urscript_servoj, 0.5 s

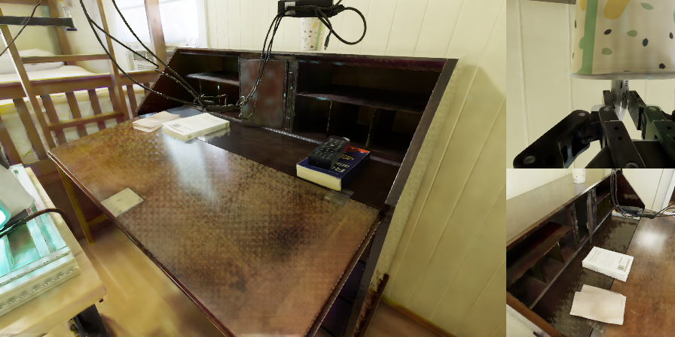R joints 4 33 -34 -81 108 131 -103, 851 -204 385, 92 32 -23, -32 95 1, 17. Camera 67 -669 284, 65 60 -47, 68 -73 0
servoj([0.0757, 0.5748, -0.5911, -1.4210, 1.8826, 2.2891, -1.7925])
rq_move(203)

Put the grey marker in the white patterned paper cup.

servoj([0.0688, 0.5627, -0.5751, -1.4463, 1.9141, 2.3168, -1.8448])
rq_move(255)
